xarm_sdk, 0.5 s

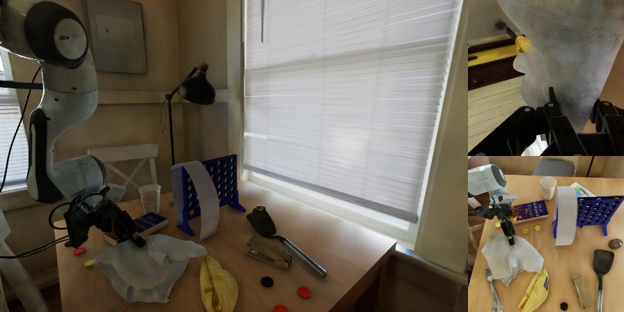R 401 65 77, 22 -90 -37, 7 39 -92, 32. Camera 181 -517 461, 69 69 -23, 70 -71 -1
arm.set_servo_cartesian([400.7, 64.6, 77.1, -112.0, 8.6, -169.7])
arm.set_gripper_position(311)

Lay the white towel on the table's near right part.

arm.set_servo_cartesian([399.3, 71.7, 62.2, -116.5, 10.2, -170.6])
arm.set_gripper_position(730)
